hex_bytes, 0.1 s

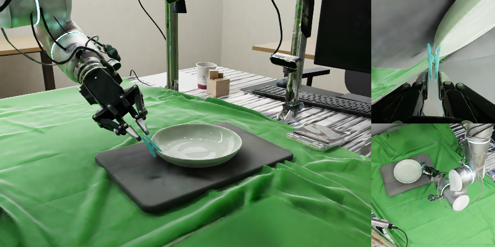R -91 278 673, 60 42 -67, 77 -52 37, 10. Camera 362, 0 36 93, 100 0 0

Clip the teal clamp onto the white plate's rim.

800800800800800800F36
